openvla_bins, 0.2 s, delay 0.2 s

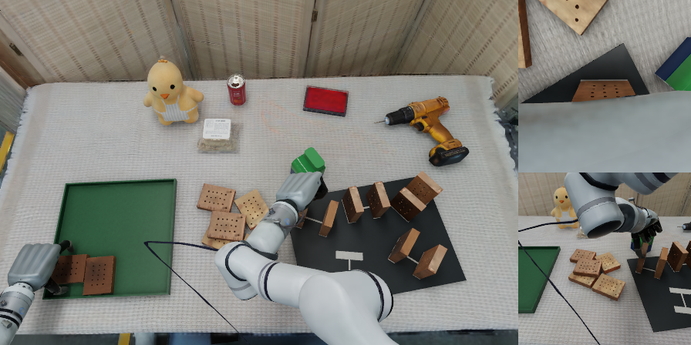R 109 79 852, 4 40 91, 34 -86 37, 65, tips -21 85 135, -30 139 150, -37 81 95, -41 87 70, -53 92 57. L -469 237 870, 23 39 89, -6 -91 42, 82, tips 0 76 138, 12 148 148, 23 82 97, 37 84 82, 59 86 88. Camera 902, -2 -41 -91

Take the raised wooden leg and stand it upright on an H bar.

128 128 128 128 128 128 50 128 128 128 128 128 128 128 128 128 128 128 128 128 128 128 128 128 128 128 128 127 217 128 128 128 128 128 128 128 128 128 128 128 128 128 128 128
